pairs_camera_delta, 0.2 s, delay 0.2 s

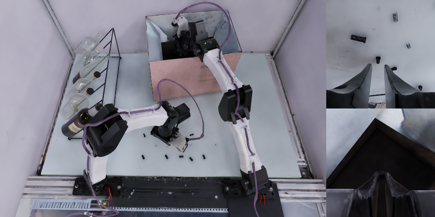R 58 -284 1056, -58 -30 76, 74 -59 34, 10. L -28 114 1007, -7 45 89, -53 74 -42, 19. Camera 954, -3 -51 -86

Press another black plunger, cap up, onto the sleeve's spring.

R: position x=+0 y=-2 z=-4 rotation rx=+0.5 ry=+0.0 rz=+0.0 grip=+10 | L: position x=+0 y=+7 z=+12 rotation rx=+0.0 ry=+0.2 rz=+0.5 grip=+1
